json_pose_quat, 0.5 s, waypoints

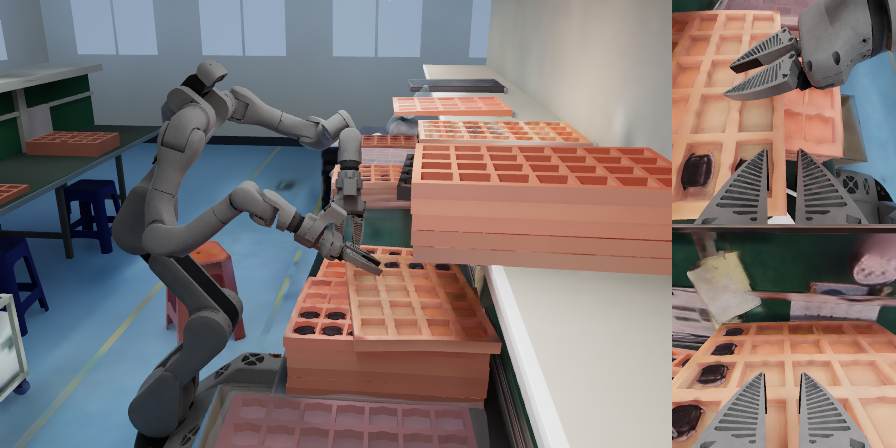R 546 -334 263, 86 9 -51, 11 -99 0, 46. L 460 -220 257, 3 -51 -86, -99 -10 3, 38. Camera 584 -1831 931, -9 93 -34, 100 10 0
{"right": {"position": [0.546, -0.334, 0.263], "rotation": [0.025, -0.868, -0.049, -0.494], "gripper": 0.046}, "left": {"position": [0.460, -0.220, 0.257], "rotation": [0.189, 0.718, -0.643, 0.189], "gripper": 0.038}}

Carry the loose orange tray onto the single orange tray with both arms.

{"right": {"position": [0.600, -0.340, 0.264], "rotation": [0.033, -0.880, -0.060, -0.471], "gripper": 0.044}, "left": {"position": [0.462, -0.236, 0.267], "rotation": [0.098, 0.745, -0.651, 0.111]}}
